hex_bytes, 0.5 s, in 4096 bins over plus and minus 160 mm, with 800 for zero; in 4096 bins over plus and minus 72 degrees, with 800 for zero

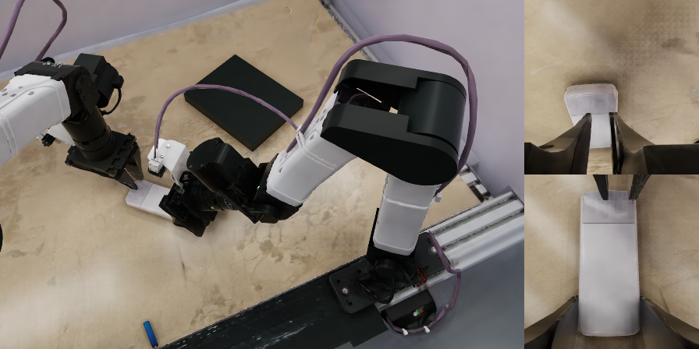R -156 710 362, -78 56 27, 33 0 95, 54. L -248 681 404, 0 100 1, 35 -1 94, 21. Camera 731, -1 86 52, 100 1 0

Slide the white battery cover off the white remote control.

8017ED803800800800DDF8017FF8178007FA7FDC9D
